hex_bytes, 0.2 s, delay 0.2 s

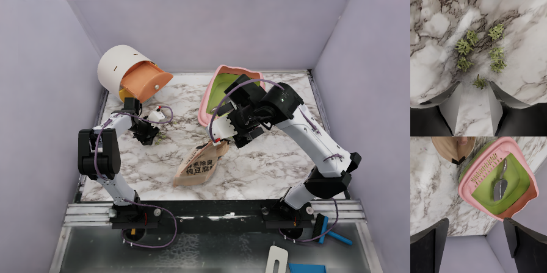R 103 625 402, -31 90 29, -50 -41 76, 80. L -280 923 506, 32 91 25, 62 0 -78, 40. Camera 951, -1 87 49, 100 2 0

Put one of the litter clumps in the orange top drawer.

8008008008008008001B980B7FC7F88008008008D0
